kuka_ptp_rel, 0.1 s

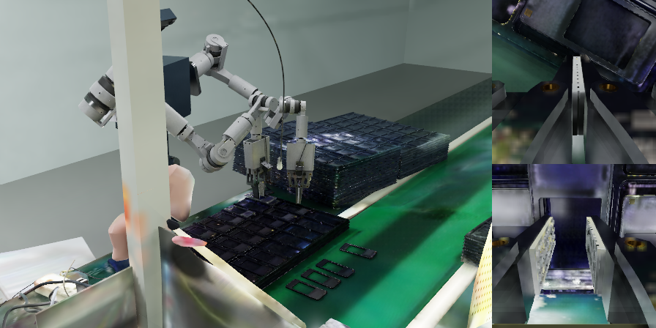R joints -35 102 58 -87 34 118 86, 364 -30 84, 6 -1 -100, -32 -95 -1, 23. L joints 21 92 -42 -70 -61 82 9, 490 35 53, 7 -31 -95, -98 -19 -1, 0. Camera 936 -1739 849, -32 88 -34, 94 34 0

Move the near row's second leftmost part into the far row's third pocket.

R: PTP_REL {A1 -0.01, A2 -1.29, A3 3.80, A4 2.61, A5 -1.83, A6 -0.64, A7 -5.49}
R: GRIP(32.2)
